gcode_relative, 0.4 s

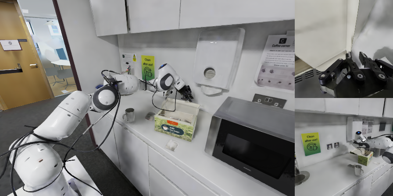R 892 -190 170, 48 -45 -76, 88 21 43, 29. Camera 54 -540 587, 65 63 -42, 68 -73 -3

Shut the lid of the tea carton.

G91 G1 X5.6 Y-2.6 Z-27.0 A0.0 B0.0 C0.0 S28.3
